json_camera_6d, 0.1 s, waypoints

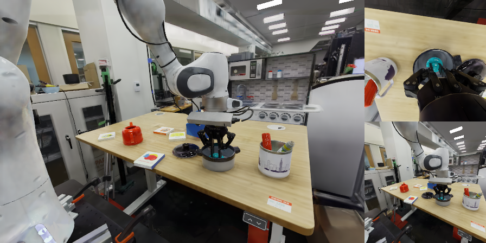R 126 121 582, 8 96 29, -87 -7 48, 26. Camera 331, -8 -96 -28
{"arm": {"position": [0.126, 0.121, 0.582], "rotation": [-0.484, 0.286, -0.827, -0.872, -0.074, 0.484], "gripper": 0.026}}

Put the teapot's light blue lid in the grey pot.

{"arm": {"position": [0.131, 0.126, 0.585], "rotation": [-0.486, 0.286, -0.826, -0.871, -0.077, 0.485], "gripper": 0.000}}
